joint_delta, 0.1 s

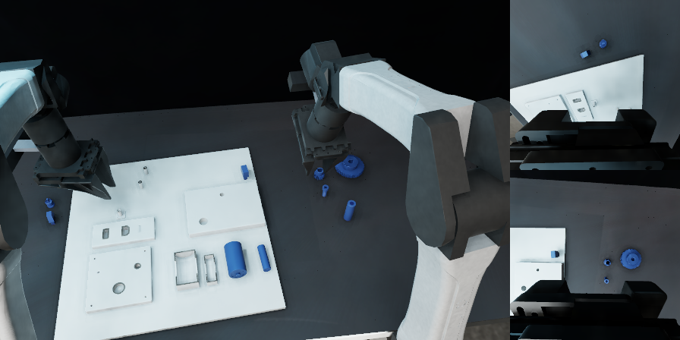R joints 8 106 85 -49 1 6, 383 -194 101, 34 4 -94, 4 -100 -2, 31. L joints 1 123 106 -74 6 -77, 399 195 94, -2 -9 -100, 98 -21 0, 26. Camera -115 0 707, 64 -10 -76, -15 -99 0

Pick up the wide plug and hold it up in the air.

R583602632480529556499
